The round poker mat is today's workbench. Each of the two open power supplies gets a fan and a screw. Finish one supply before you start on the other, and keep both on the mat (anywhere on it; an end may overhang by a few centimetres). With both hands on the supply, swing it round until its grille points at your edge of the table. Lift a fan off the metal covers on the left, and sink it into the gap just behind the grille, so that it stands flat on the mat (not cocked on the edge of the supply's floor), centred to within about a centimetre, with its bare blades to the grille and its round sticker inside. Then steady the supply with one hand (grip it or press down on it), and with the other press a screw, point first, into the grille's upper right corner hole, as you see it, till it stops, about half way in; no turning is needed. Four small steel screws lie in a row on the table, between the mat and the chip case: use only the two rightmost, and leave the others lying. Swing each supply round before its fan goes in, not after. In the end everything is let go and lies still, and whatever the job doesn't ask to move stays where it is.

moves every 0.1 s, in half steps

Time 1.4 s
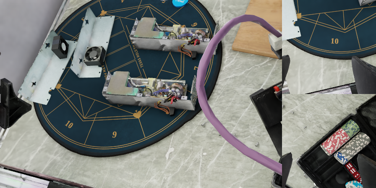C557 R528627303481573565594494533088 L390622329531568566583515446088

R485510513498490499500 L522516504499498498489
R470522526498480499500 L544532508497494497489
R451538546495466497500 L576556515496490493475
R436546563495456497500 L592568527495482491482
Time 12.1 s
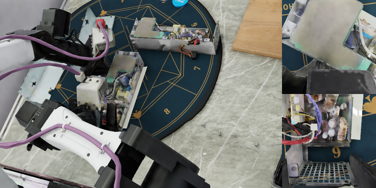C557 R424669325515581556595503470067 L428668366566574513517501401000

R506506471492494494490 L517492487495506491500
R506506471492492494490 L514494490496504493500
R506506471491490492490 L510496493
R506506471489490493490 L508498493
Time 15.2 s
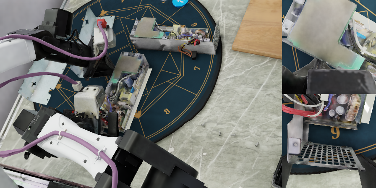C557 R422671316511587548598498480086 L432667364571570508513498401000

R512468532515512500500 L466498506501496504500
R520444552523522499500 L445490506502494506500
R519424557527524500500 L430480502502494506500
R524404560528526502500 L423458494503492510500
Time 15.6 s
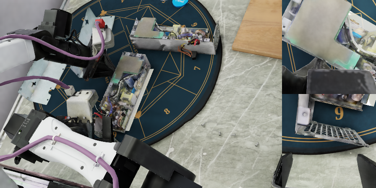C557 R420667311509589545599498484087 L432666362573568505511495401000

R536402558527526500500 L421436486505492511500
R582424557521532500492 L413426503507480517514
R615440557520538502492 L408430520506468519507
R651448557517542507486 L402454542501456523507
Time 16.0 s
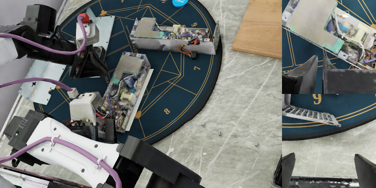C557 R430665305517591538598489484078 L428656359574567506514494401008

R649434572522544518491 L397468558497444524500
R644434582526546525485 L392478570496436528506
R641444579526544524490 L387482576497430530506
R644458569525542520485 L384484581497428532508
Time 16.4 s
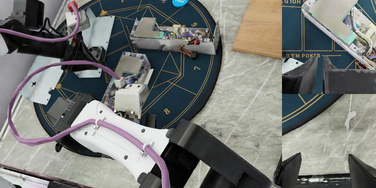C557 R453661304517594530596492473062 L422653364570569516533488406011

R647466566522540516490 L382486586499426532500
R651468563521538513485 L379488589499424532507
R655468562520538511490 L377494591499422532505
R658470559519536509485 L375498590497422532508
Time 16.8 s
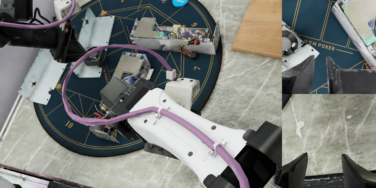C557 R475660302513597522593495463044 L415650372561574529555486418019

R662476553518536505490 L373504591497422532505
R659480550518534503486 L370504589495422533508
R654486547516534499491 L369502586495420533505
R641496545516530497489 L366500582495420533508
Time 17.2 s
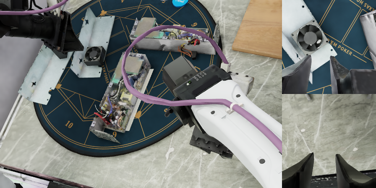C557 R495660301509598515589499454028 L408650382549578539575485435028

R630508544515528493494 L364500575493420533500
R609520544518524490493 L363502571491420534507
R595528544519524488500 L360500568491420534500
R573528549523522487500 L362502561491422532507
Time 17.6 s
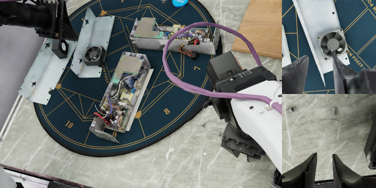C557 R507666299506599510587499451021 L402649391535582546589486457036

R559524555525522486500 L362500554491424532500
R550510560527522486500 L364500547491430532506
R550502560526524484500 L368500542491434532500
R550496556524526482500 L374510534493440531500
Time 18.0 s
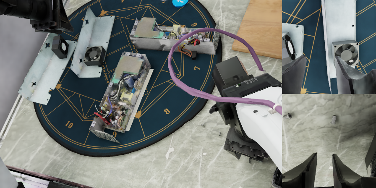C557 R507669300504599512589503454021 L396649398522585548597487478042

R551494551521528481500 L377518527493444531500
R552494549519528482500 L386530518495454531500
R552492547519528482500 L393534513498462528500
R551494543517526480500 L399522512502468527500
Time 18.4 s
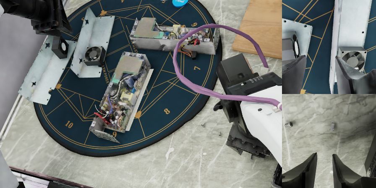C557 R509669302504599515586504450021 L393653400515588546599488489042

R541494533515520481500 L403512511504472526500
R531494526511514482500 L403506512504474528500
R524494518508508485500 L404500514504476528500
R521494513505506488500 L404500514504476528500
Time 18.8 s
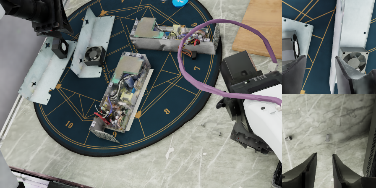C557 R512669305510598519583502444021 L393654400515588546599488490042

R515496508503502491500 L406500514504476528500
R509498503 L412500512504478526500
R504500499 L432500510503482524500
L456500507502488520500
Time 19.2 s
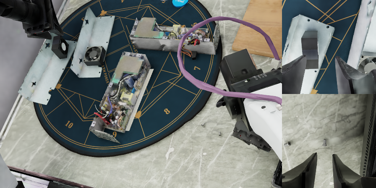C557 R513668306514597521582500443021 L383654401506588547600494498042

L476500503503494516500
L484500503502496512500
L492500502500498508500
hold
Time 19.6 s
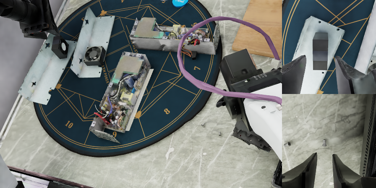C557 R514668306514597521582500443021 L380654402500588548600499502042

hold
L506500498
L506500498
hold
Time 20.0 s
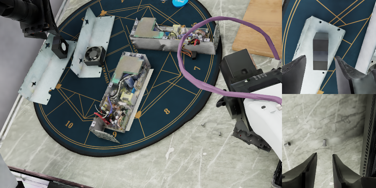C557 R514668306514597521582500443021 L381654402499588548600500501042

hold
hold
hold
hold
hold
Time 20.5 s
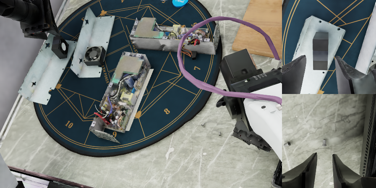C557 R513668306514597520582500443021 L381655401499588548600501501042

hold
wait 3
R498508499500502500500 L498514501502502499500
R496514499500504500500 L496526501502506499500
R495520497500506500500 L496544501
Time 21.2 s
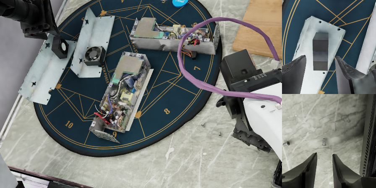C557 R513669306514597519582499443021 L381656401499588548600501500042

R493522498500508500500 L496552501
R493524498502508501500 L497550503
R495524497502506499500 L495544506
R496522495 L495540506
